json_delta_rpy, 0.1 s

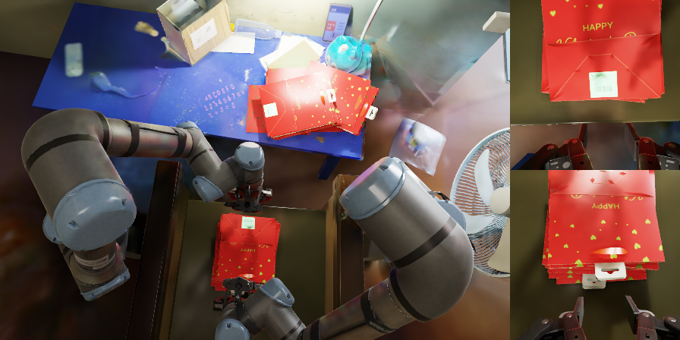R -190 43 115, 23 -1 -97, -8 -100 -1, 52. L 111 17 110, -17 1 -99, 9 100 0, 48. Camera -155 -7 1258, 31 1 -95, 1 -100 0

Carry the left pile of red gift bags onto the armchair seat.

{"right": {"position": {"x": 0.3, "y": 0.1, "z": 1.4}, "grip": 1.00}, "left": {"position": {"x": -0.1, "y": 0.0, "z": 1.5}, "rotation": {"roll": 0.1, "pitch": 0.2, "yaw": 0.0}, "grip": 1.00}}
